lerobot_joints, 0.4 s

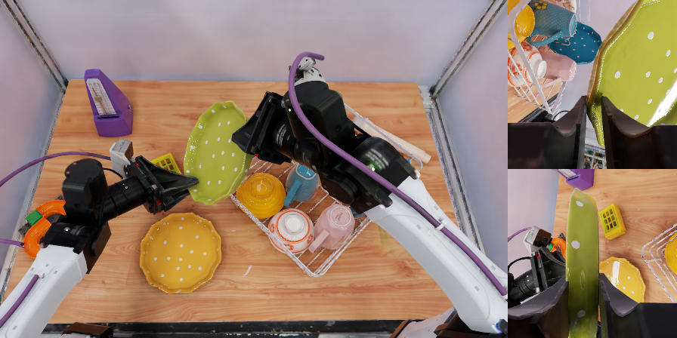R joints 42 93 104 -41 3 49, 332 17 361, 68 54 -49, 14 -76 -63, 25. L joints -8 66 37 8 43 -81, 300 124 242, 59 -77 -25, 23 -14 96, 14. Camera -14 13 891, 47 -2 -88, 0 -100 2
{"right_j1.pos": 42.3, "right_j2.pos": 92.6, "right_j3.pos": 104.3, "right_j4.pos": -41.5, "right_j5.pos": 3.3, "right_j6.pos": 48.8, "right_grip.pos": 27, "left_j1.pos": -7.5, "left_j2.pos": 66.2, "left_j3.pos": 37.4, "left_j4.pos": 8.4, "left_j5.pos": 43.2, "left_j6.pos": -80.6, "left_grip.pos": 15}

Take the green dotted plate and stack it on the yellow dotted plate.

{"right_j1.pos": 42.5, "right_j2.pos": 92.9, "right_j3.pos": 103.1, "right_j4.pos": -43.3, "right_j5.pos": 3.6, "right_j6.pos": 48.2, "right_grip.pos": 80, "left_j1.pos": -7.1, "left_j2.pos": 65.3, "left_j3.pos": 38.4, "left_j4.pos": 13.2, "left_j5.pos": 43.9, "left_j6.pos": -80.9, "left_grip.pos": 0}
